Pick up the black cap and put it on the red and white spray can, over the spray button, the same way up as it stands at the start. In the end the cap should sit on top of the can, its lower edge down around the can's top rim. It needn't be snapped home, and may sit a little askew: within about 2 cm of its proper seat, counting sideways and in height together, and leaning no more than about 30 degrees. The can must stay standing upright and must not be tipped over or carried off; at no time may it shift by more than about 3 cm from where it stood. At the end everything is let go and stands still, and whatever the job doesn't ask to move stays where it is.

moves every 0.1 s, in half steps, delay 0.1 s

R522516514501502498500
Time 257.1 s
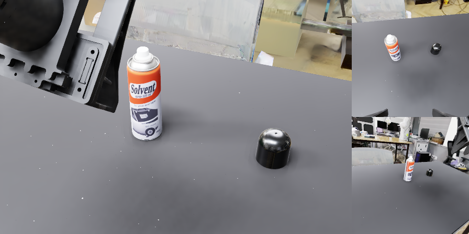C538 R476563336533568565589501454073

R541534529501504498500
R540546526
R543574523489504504500
R548580527492504504500
R553588529492504504500
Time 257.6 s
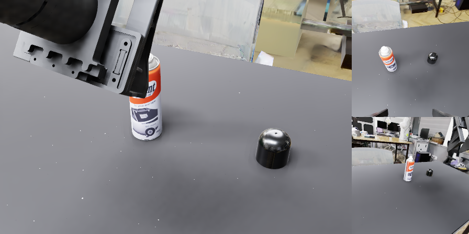C538 R485563343538562569587501451073

R538590517485502506500
R536594515485502506500
R541592522488502506500
R552596525489504504500
R537592514487504507500
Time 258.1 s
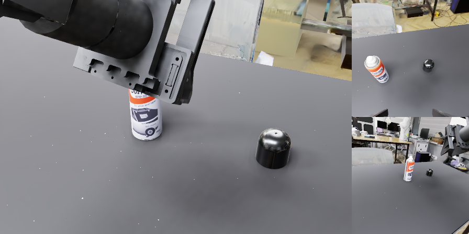C538 R496571351542560568585501447073

R538586517488504506500
R544580524492504504500
R555582530493504502500
R544570522492504504500
R546560526496504502500
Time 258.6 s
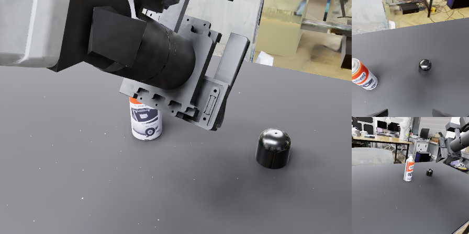C538 R505584356544562565583501444073

R553556533
R560564540497504500500
R544566524493504502500
R544570524493504502500
R551566529497506500500
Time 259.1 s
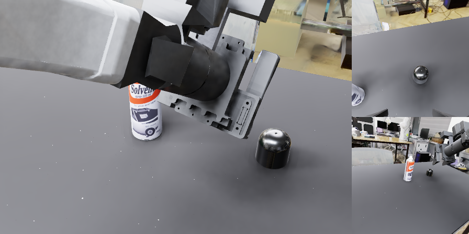C538 R515592364546561565581501441073

R561568535498506499500
R547566521496506502500
R541566516495506504500
R536558515495506504500
R535554517496506502500
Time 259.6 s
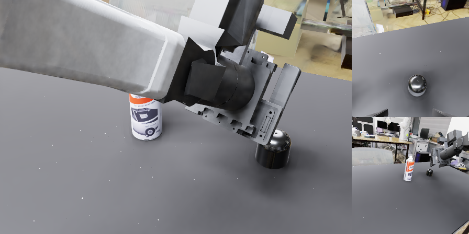C538 R525600370548559565580501440073

R531552512496506502500
R525552507495506504500
R520548500493506502500
R518546499495506504500
R518544499495506504500
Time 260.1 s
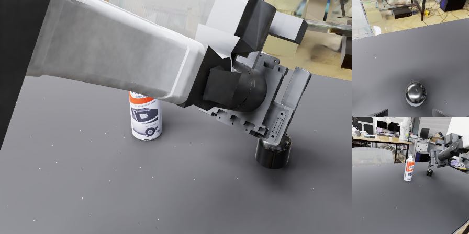C538 R529603374549558565579501439073

R518546499495506504500
R518548499495506504500
R518550499495506504500
R515546497493506502500
R511544493493506502500
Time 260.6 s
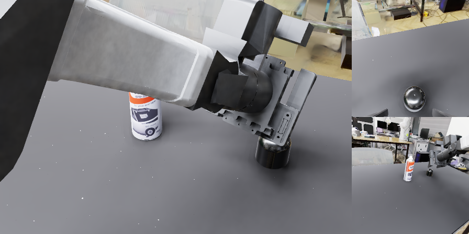C538 R532605376550557565579501438073

R509540492493504502500
R506538492495504504500
R506540492494504505500
R506540492494504505500
R505536491494504505500
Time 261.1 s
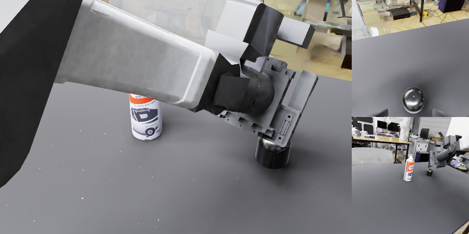C538 R533606376551557564578501438073

R502522491496504502500
R501508496
hold
hold
hold
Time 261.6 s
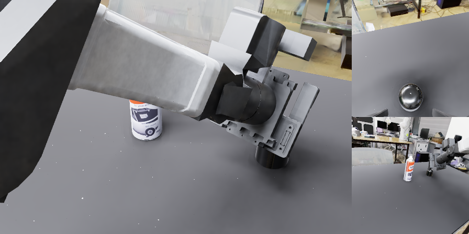C538 R533610375551559562577500436073

hold
R496502499
hold
R496502499
R497502498
R497502498
R497502498
R508520509
R518534519
R522540524
R522536527
R525518530
R525502532
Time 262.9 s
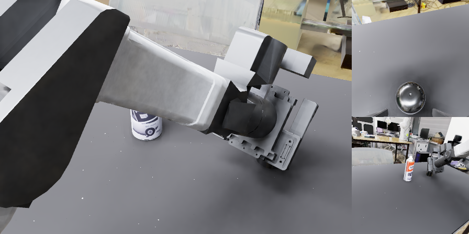C538 R535618377550562561577500436073

R523498528
R520502523
R514502518
R515504517
R515504519
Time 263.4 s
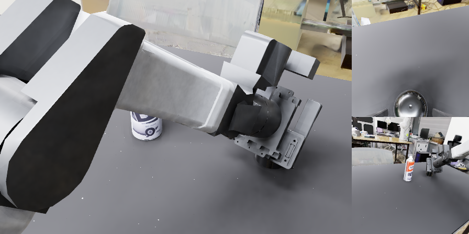C538 R537620380551561561577500436073

R517504521
R515504517
R512502514
R509498512
R509494512
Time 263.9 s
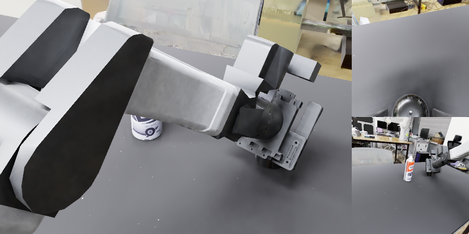C538 R539622381551560561577500436073

R510492510
R510492510
R507496508
R502500504
R500504500
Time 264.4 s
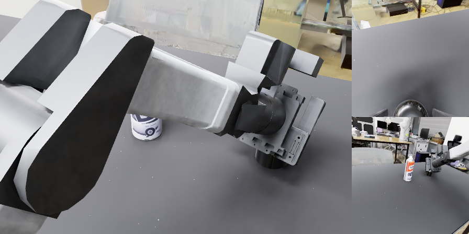C538 R540620383552559562577500436073

R498504499
hold
hold
hold
R500498500500500500460
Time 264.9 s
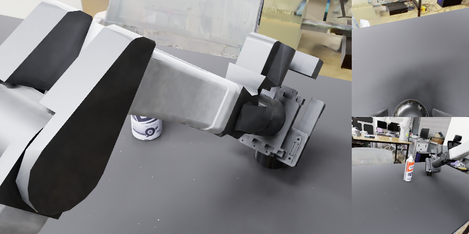C538 R540621383551559562577500436073

R500500500500500500460
R500500500500500500460
R500498500500500500460
R500500500500500500460
R500500500500500500460
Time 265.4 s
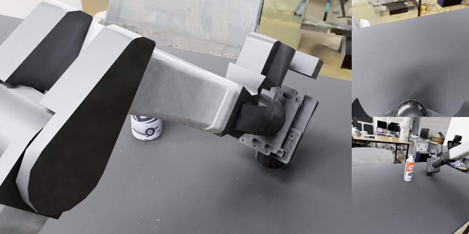C538 R540621383551560562577500436048

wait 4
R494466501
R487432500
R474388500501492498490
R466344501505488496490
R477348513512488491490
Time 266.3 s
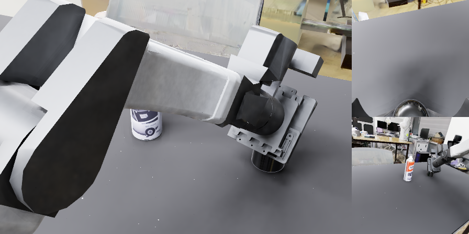C538 R537620379548566558577500436048

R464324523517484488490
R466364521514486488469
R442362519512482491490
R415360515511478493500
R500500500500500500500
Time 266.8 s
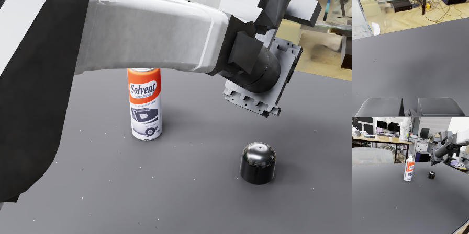C538 R532600380546564562580500440000

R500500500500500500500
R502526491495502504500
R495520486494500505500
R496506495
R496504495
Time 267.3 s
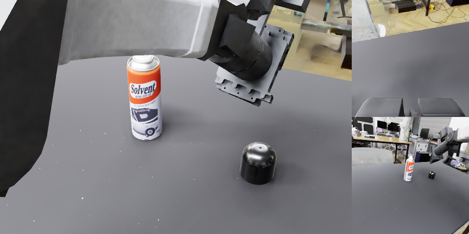C538 R530598381544564563582501442000

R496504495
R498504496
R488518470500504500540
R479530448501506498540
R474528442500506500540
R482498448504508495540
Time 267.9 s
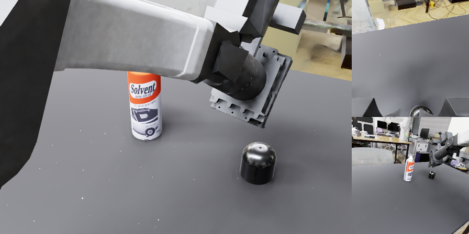C538 R527606377543566561581501442038

R491466460510508490527
R491458463511508489513
R493462467509506492500
R495472468508506493500
R496476476506506495500
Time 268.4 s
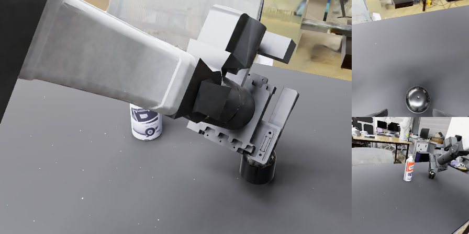C538 R524609369546564561580500440074

R496474479506506495500
R496470482506506495500
R496468482508504493500
R498466480508506493500
R498468480508506493500
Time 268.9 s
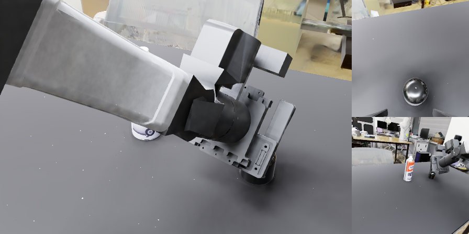C538 R523612366547564561579500439074

R499468484506504495500
R500466490506504495500
R502464494506504495500
R502464494506504495500
R501464496506504495500
R501464496506502495500
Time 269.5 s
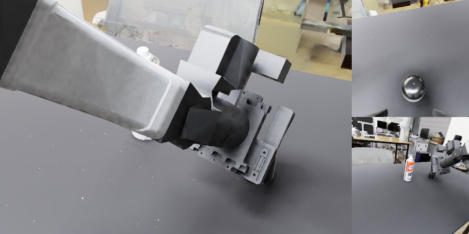C538 R523612364548564561578500438074

R502468497506502495500
R501480498
R500496497
R498508496
R500508497
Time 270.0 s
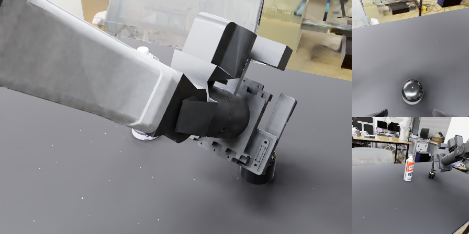C538 R523607364550560562578500437074

R498506499
R500504500
hold
R511520511
R523536526
R533552533
R535562537497502500500
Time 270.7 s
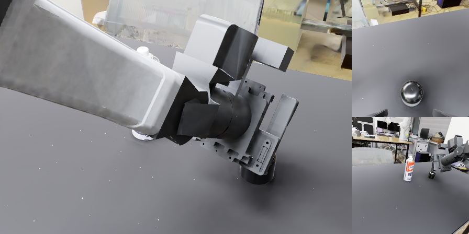C538 R524608365551559563578500437074

R530556533
R523534528
R523522528
R523520528
R522524527
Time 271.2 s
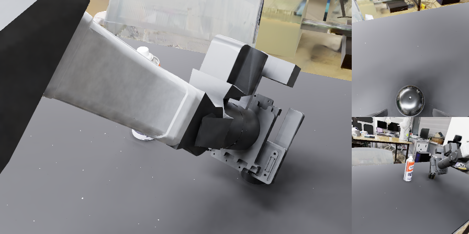C538 R528615369551560561577500436074

R518530522
R515530519
R515528519
R517526521
R520526520
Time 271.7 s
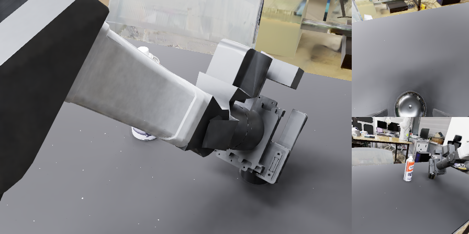C538 R530618371551560561577500436074

R515524517
R512520514
R509518512
R510516513
R509516512
R509516512
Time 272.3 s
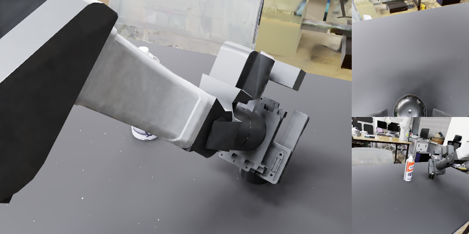C538 R531619373551560562577500436074

R505516506
R502510504
R503504502
R503498502
hold
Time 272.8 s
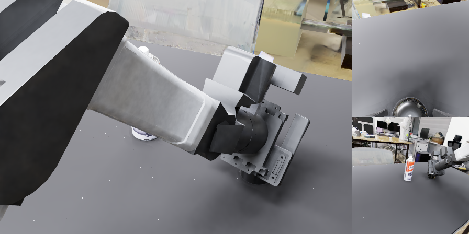C538 R532621374551560561577500436074

hold
hold
hold
R500500500500500500460
R500500500500500500460
R500502500502500501460
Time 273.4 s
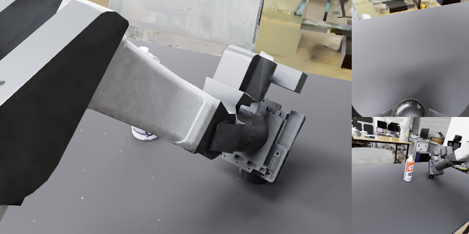C538 R532621374551560561577500436054

R500500500502500501460
R497502500499500502460
R497502500499498502460
hold
hold
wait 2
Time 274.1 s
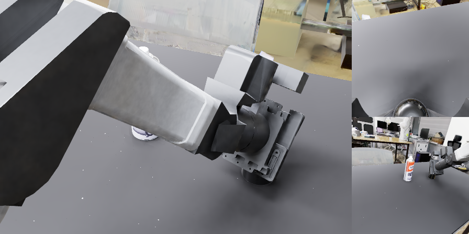C538 R533621374551560561577500436048

R492470501
R487440500
R476396504501494498490
R469356507505488496490
R484358518513488490490
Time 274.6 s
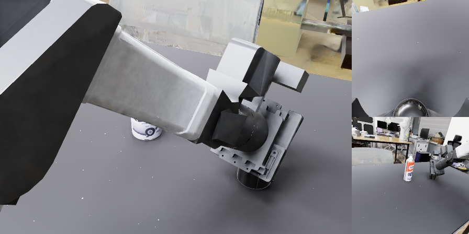C538 R530620371548567557577500436048

R474334533518484486490
R451332530514480488490
R422336528510476490490
R438366530513480490490
R432366528514480488490
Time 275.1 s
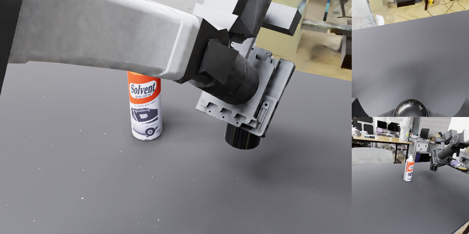C538 R523599373543565562582501443048

R414378522511480493490
R391380519508478493490
R388386527512478491490
R394398526515480491490
R411420514512486491490
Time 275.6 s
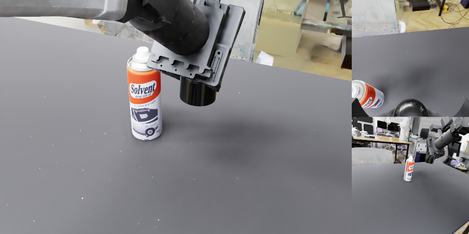C538 R506584378535564568589501454048

R437448499506492495490
R443470491502494497490
R447484487500496500490
R447486487
R450480489501496498490
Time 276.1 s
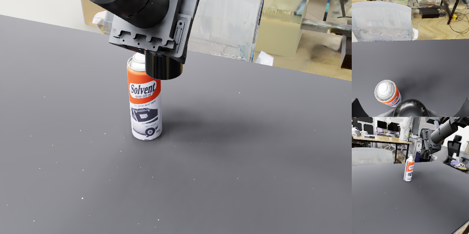C538 R495578381531561573592501461048

R457474487
R468474485
R472476483
R472480483502500497490
R469480484
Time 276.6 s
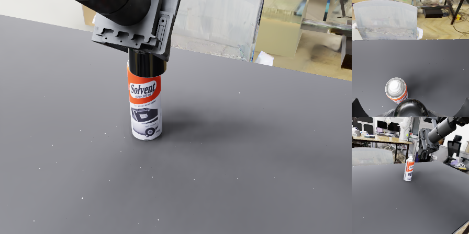C538 R490578382529561574593501463048

R467480487
R470478487504500498490
R475476486
R482476484
R484476485
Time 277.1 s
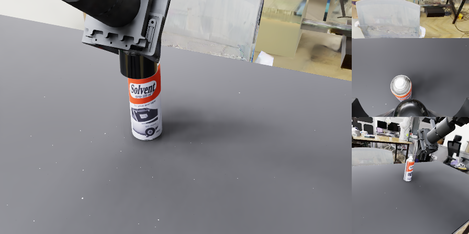C538 R486578382528562573593501464048

R485476486
R485476486
R485476486
R489478489
R495484494
R500496497
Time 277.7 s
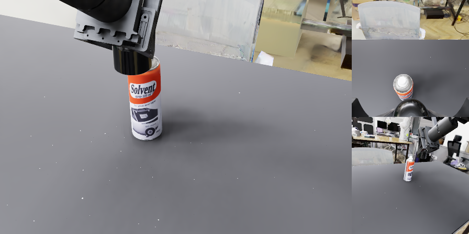C538 R485575381529560574593500464048

R500506500
R500506500
R499504502
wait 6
R503502525500498500490
R505502552500496500490
R508502577500494500490
